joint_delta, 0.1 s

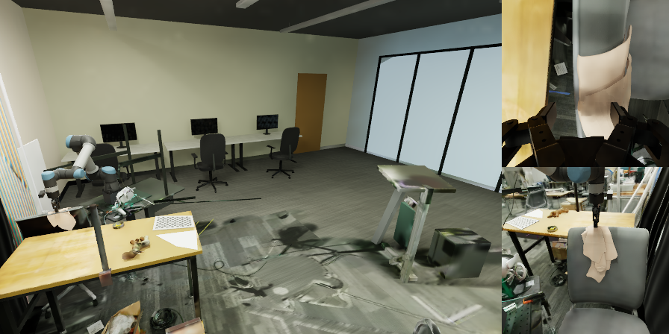R joints -321 -115 -92 -62 90 67, 577 289 138, 0 0 -100, -47 -88 0, 65. Camera 1218 2457 1076, -80 -50 -33, -53 85 0

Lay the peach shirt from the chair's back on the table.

R499492500501501499490
